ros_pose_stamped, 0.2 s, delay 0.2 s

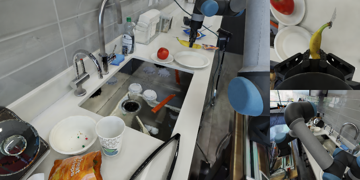R 436 -545 78, 0 0 -100, 33 -95 0, 35. Camera 292 603 512, 33 -72 -61, -89 -46 5
pose: {position: {x: 0.4361, y: -0.5453, z: 0.0783}, orientation: {x: 0.986, y: 0.165, z: 0.001, w: 0.002}}
gripper: {position: 0.0348}

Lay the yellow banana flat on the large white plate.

pose: {position: {x: 0.3744, y: -0.4581, z: 0.0736}, orientation: {x: 0.914, y: 0.406, z: 0.002, w: -0.002}}
gripper: {position: 0.0347}
